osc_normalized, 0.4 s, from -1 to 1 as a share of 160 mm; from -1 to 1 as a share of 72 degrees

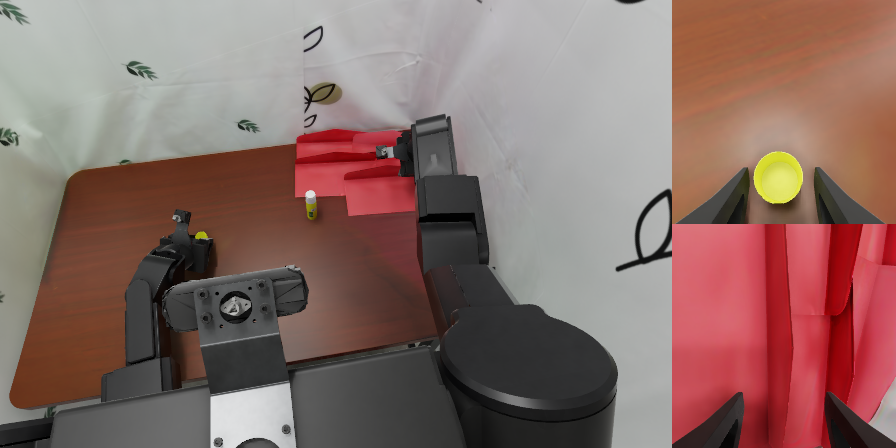R 606 -330 69, 42 20 -89, 91 -7 42, 51. L 500 182 15, 73 -29 -62, -38 -93 -1, 41. Camera -17 -46 818, 53 -10 -84, -18 -98 0

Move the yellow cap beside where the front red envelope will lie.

[0.000, 0.002, -0.001, 0.000, 0.000, 0.000, -0.03, 0.004, 0.005, 0.006, 0.002, -0.001, 0.001, 1.00]
